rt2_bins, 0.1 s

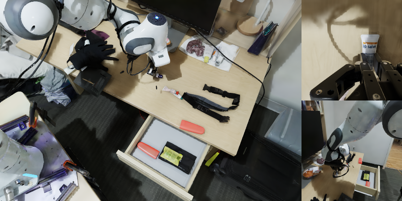R 658 7 20, -1 1 -100, 92 39 0, 14. Camera 231 -433 931, 30 34 -89, 74 -67 0

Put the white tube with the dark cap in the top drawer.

0 128 128 128 127 128 129 255
